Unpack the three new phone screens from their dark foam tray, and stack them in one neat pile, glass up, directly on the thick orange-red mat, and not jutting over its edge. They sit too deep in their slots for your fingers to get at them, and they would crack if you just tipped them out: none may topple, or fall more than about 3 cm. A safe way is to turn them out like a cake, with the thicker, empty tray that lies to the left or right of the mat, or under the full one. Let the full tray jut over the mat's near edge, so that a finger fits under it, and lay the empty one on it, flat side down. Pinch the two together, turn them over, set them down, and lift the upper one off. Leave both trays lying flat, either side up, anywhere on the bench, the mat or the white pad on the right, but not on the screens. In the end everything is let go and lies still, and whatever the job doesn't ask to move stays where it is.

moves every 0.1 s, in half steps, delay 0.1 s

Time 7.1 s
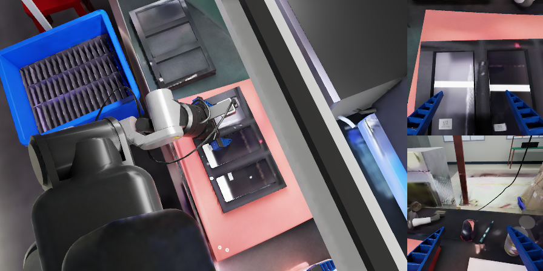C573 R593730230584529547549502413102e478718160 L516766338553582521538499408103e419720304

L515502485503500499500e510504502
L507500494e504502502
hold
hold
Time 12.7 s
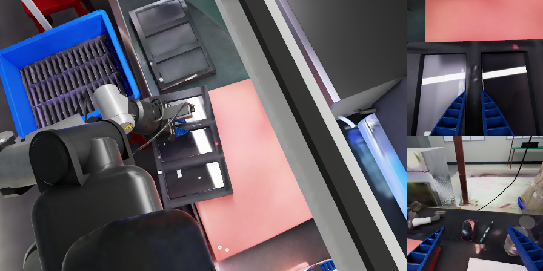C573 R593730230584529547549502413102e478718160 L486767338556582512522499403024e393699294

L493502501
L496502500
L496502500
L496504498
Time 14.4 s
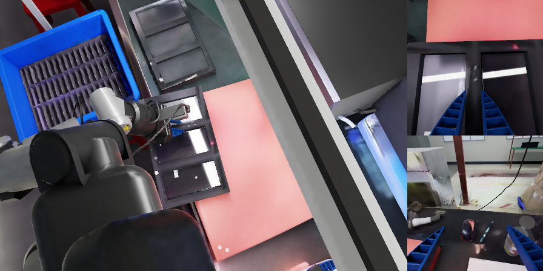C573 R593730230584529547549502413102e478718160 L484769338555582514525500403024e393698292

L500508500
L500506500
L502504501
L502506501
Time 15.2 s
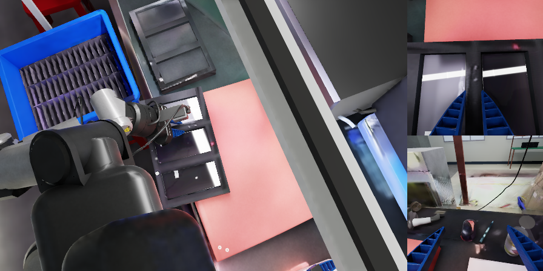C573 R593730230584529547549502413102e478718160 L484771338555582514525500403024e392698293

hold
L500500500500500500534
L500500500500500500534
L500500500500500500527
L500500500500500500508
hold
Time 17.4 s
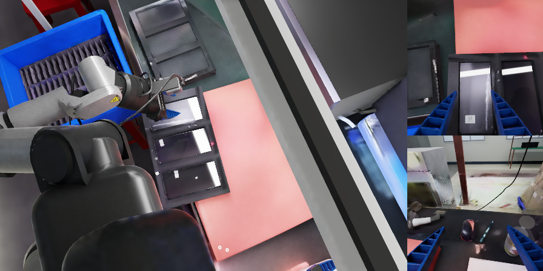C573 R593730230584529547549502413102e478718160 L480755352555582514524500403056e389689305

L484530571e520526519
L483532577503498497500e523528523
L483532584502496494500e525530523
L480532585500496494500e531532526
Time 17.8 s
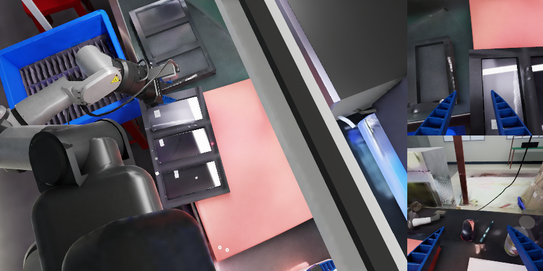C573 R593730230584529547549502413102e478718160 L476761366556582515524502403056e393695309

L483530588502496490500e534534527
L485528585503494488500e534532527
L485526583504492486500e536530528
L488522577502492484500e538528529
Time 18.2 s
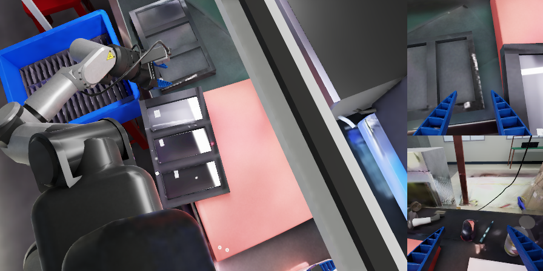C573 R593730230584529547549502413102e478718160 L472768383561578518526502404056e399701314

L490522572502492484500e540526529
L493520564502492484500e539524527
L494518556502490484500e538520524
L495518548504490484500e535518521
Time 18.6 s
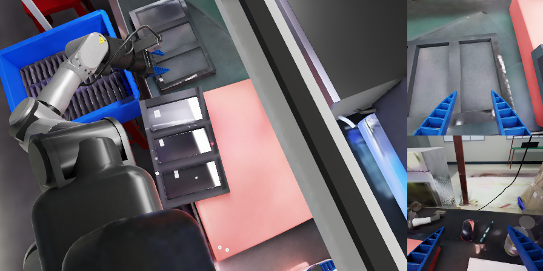C573 R593730230584529547549502413102e478718160 L470772397568570523531501405056e407706319

L498516540504492486500e531516519
L500514532503492488500e530512517
L502510527503492488500e522510514
L501510518501494492500e518506509
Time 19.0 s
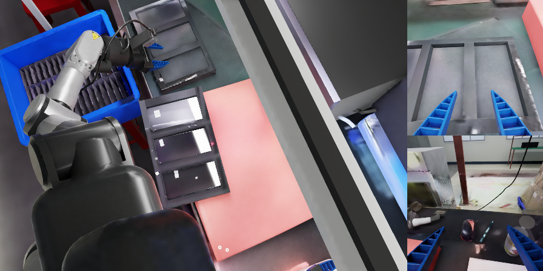C573 R593730230584529547549502413102e478718160 L469776404573563528536500407056e413708323

L500506511e510504506
L502500505e504502502
hold
hold
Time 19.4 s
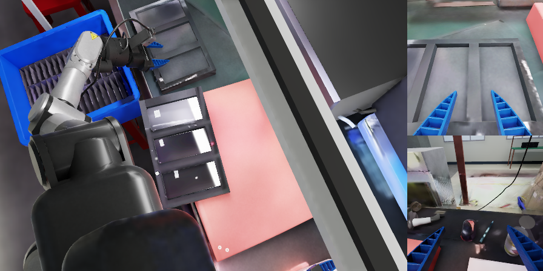C573 R593730230584529547549502413102e478718160 L469777406574561530538500408056e415709324

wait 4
L500502500
L500506500
L500508500
L500508500
L500504500
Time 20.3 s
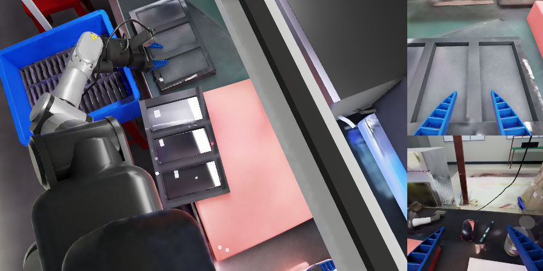C573 R593730230584529547549502413102e478718160 L469778406573561530538500407056e415709324

L500504500
L499506502
L498508499
L500506500
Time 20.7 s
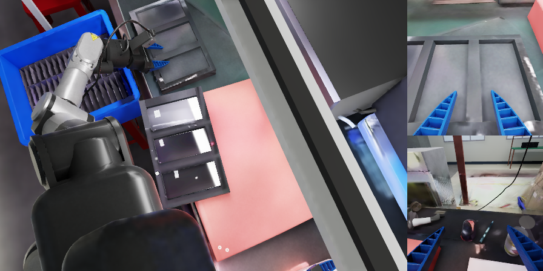C573 R593730230584529547549502413102e478718160 L468779406573561530538500407056e416710325

L500506500
L500506500
L500506500
L500506500
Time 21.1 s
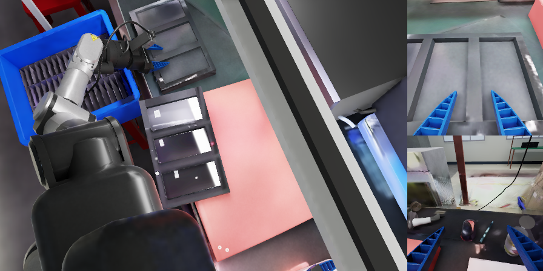C573 R593730230584529547549502413102e478718160 L468781406573561530538500407056e417710325

L500506500
L499504502
L500506500
L500506500
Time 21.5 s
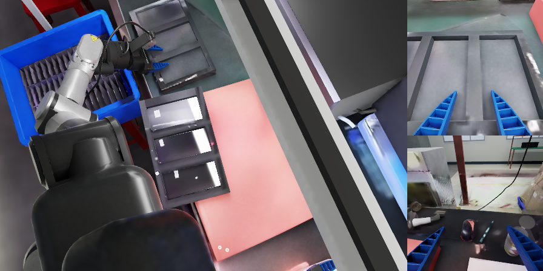C573 R593730230584529547549502413102e478718160 L468782406573561530538500407056e418710326

L500508500
L500506500
L500500500
hold
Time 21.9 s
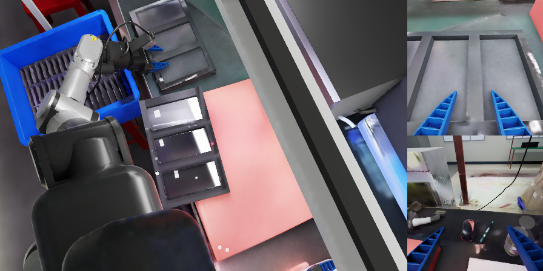C573 R593730230584529547549502413102e478718160 L468782406574560530538500407056e419710327

hold
hold
hold
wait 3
L500500500500500500460
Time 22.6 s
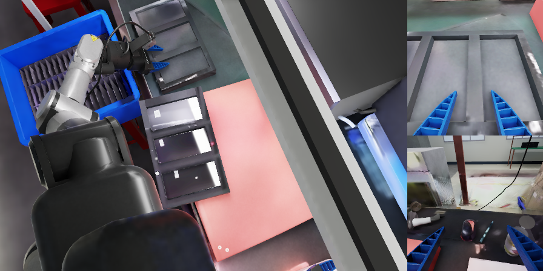C573 R593730230584529547549502413102e478718160 L468782406574561530538500407056e419710327

L500500500500500500460
L500498500500500500460
L500498500500500500477
L500456500500500500478
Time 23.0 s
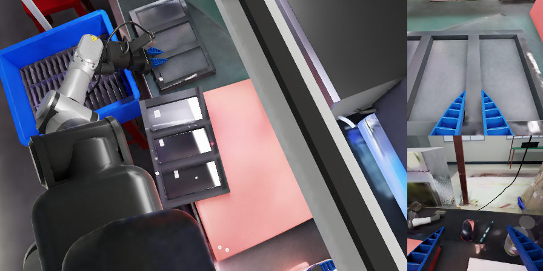C573 R593730230584529547549502413102e478718160 L468782406574561530538500408024e417710326

L502414501500500500478
L497392503
L495394502
L497392503
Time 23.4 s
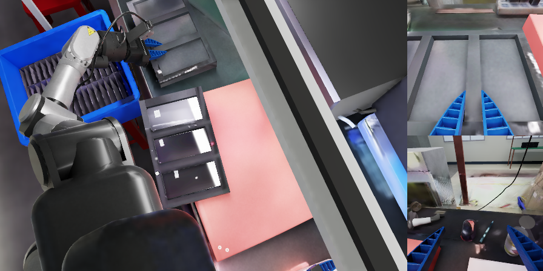C573 R593730230584529547549502413102e478718160 L468766406574561530539498408024e409706323

L499392502
L499434502
L497478501
hold
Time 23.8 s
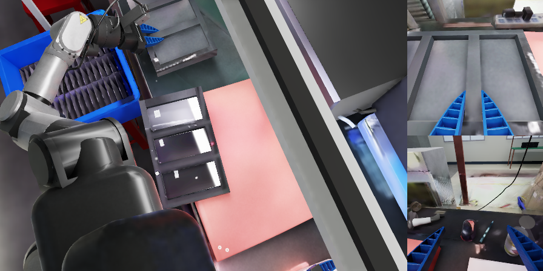C573 R593730230584529547549502413102e478718160 L468750407573561530538500408024e403700322

hold
hold
L503500497e497500497
L506508490502500505490e491498490
L514518476504498510490e482494480
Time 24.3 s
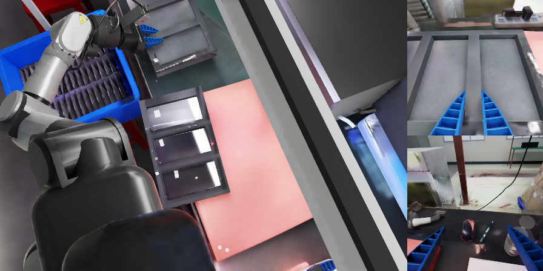C573 R593730230584529547549502413102e478718160 L468750406573561530538500408024e402699321

L524522458508500512490e474490470
L539518438509502510490e470484464
L553508420509502504490e467480458
L569492401509504495490e466478456
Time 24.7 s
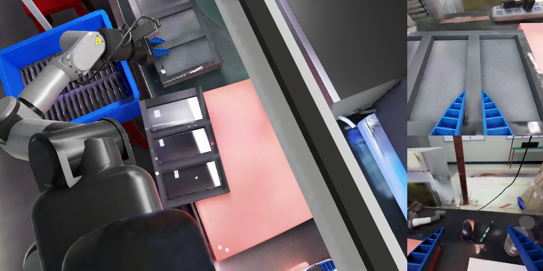C573 R593730230584529547549502413102e478718160 L474754397568564535539508408024e397697315

L576476384505506487490e467474454
L582458376502508479490e471474455
L576444378500508474490e475474457
L567438391498506473490e479476463
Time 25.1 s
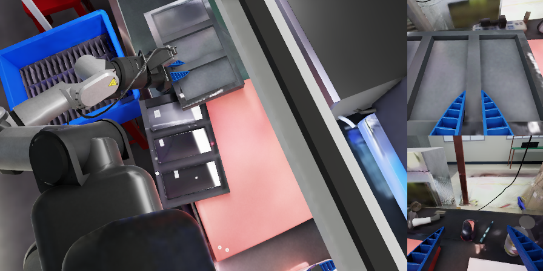C573 R593730230584529547549502413102e478718160 L490747375576554535537507408024e391692306

L550446415498504478490e484480472
L531464446498504484490e490486483
L512486477498502495490e497494492
L502496496
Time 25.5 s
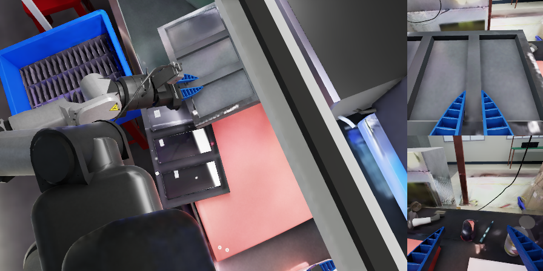C573 R593730230584529547549502413102e478718160 L499738360584544532535501406024e388689301

hold
hold
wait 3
L495510487e496496494
L482540454499504508490e492490477
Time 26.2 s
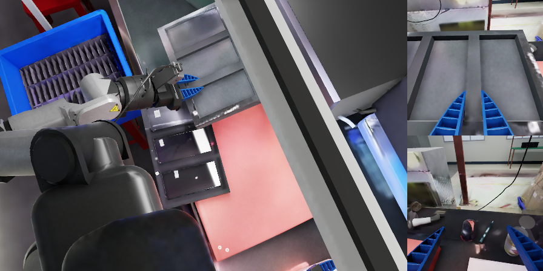C573 R593730230584529547549502413102e478718160 L499738360584544532535501406024e388688300

L468576409495506517490e489482454
L460588371492508520490e485474437
L459580347491510518490e486466425
L464558342492510514490e489460422
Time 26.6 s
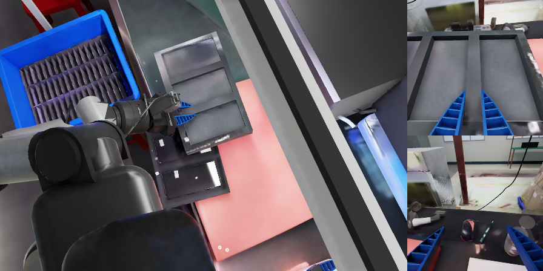C573 R593730230584529547549502413102e478718160 L493752340580554527530503405024e386685291

L473536355492508510490e495460429
L487516384493504506490e498466443
L495504429495502502490e499478465
L500498470e500490485
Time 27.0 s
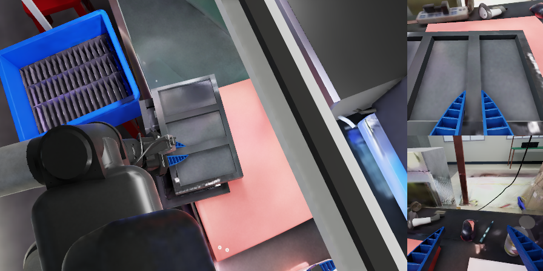C573 R593730230584529547549502413102e478718160 L488758314577560520525501403024e384678279

L500500494
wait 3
L501502498
L501506498
L500508500
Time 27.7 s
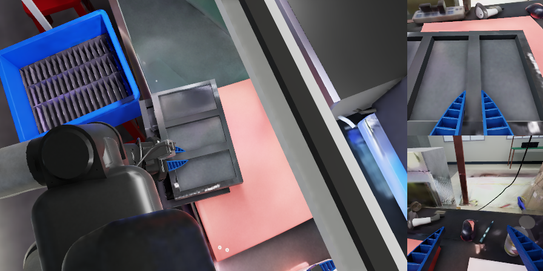C573 R593730230584529547549502413102e478718160 L488758312577560520525500403024e384677277

L500506500
L500506500
L500508500500498500490
L500508500
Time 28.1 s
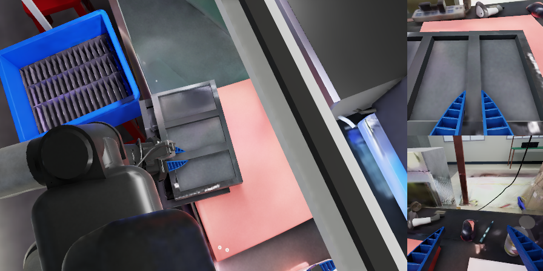C573 R593730230584529547549502413102e478718160 L488760312577560520525500403024e385678277

L501506498
L502506501
L500508500
L500508500
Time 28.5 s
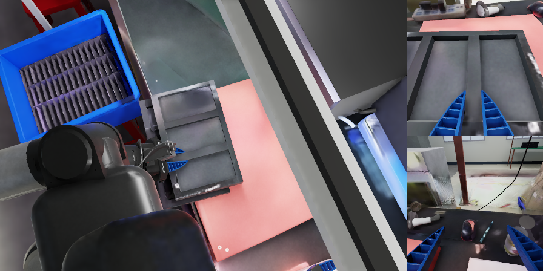C573 R593730230584529547549502413102e478718160 L488761312577560521526500403024e385679277

L499506497
L500500500
hold
hold
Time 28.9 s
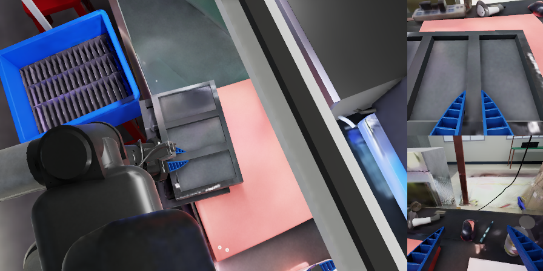C573 R593730230584529547549502413102e478718160 L488761312577560521526500403024e385679277

hold
hold
L500502500500500500540
L500502500500500500540
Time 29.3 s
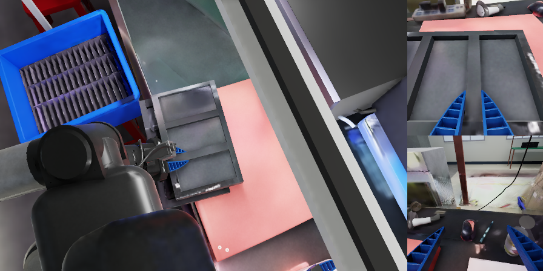C573 R593730230584529547549502413102e478718160 L488761312577560521526500403027e385679277

L500502500500500500540
L500500500500500500540
L500500500500500500539
L500500500500500500525
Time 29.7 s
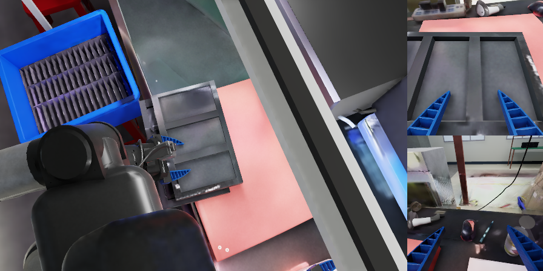C573 R593730230584529547549502413102e478718160 L488761312577560521526500403078e385679277

L500500500500500500509
hold
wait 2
L500472500
L500444500
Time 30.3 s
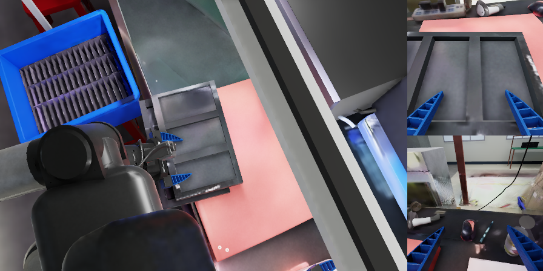C573 R593730230584529547549502413102e478718160 L488760312577560520526500403102e385679277

L499458502
L497488501
hold
hold
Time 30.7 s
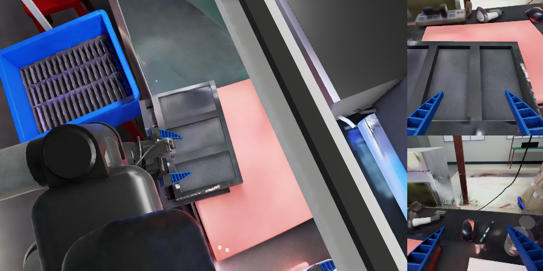C573 R593730230584529547549502413102e478718160 L488754312577560520526500403102e384674276

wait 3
L494498498e496492505
L482496492494496498500e491472518
L466494484489494495500e484450533
L446496478486492496500e482430544
L435492475484490498500e486420550
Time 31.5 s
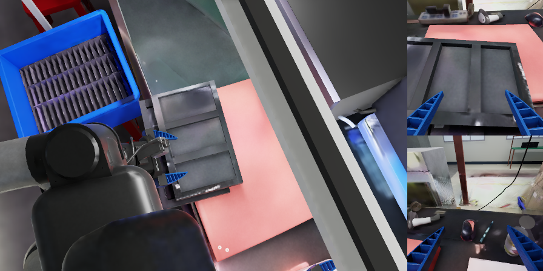C573 R593730230584529547549502413102e478718160 L484752311578558521530494405102e382667280

L430490475481488499500e492418555
L432490481480486501500e499426554
L444490483486490503500e503440545
L462494488490494502500e504462528
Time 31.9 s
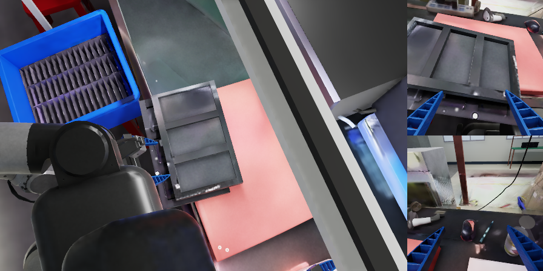C573 R593730230584529547549502413102e478718160 L472750308578559521537483409102e381654289

L483498493e502484512
L494502498
hold
hold
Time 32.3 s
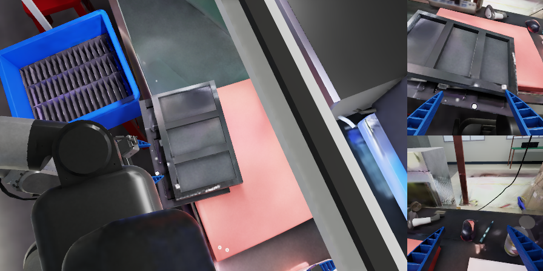C573 R593730230584529547549502413102e478718160 L468749306577561521540480410102e381649293

hold
L499502497498498499500e499504502
L502506496492492492500e498514504
L504514495484482487500e497530507
L504522491477476482500e496546514
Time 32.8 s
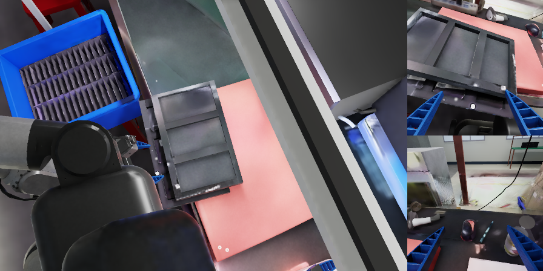C573 R593730230584529547549502413102e478718160 L468750306578559522543475413102e381651294

L504528484469470476500e499558519
L505534478463466474500e502568522
L503538473459466472500e505576526
L498542469458468470500e511582531
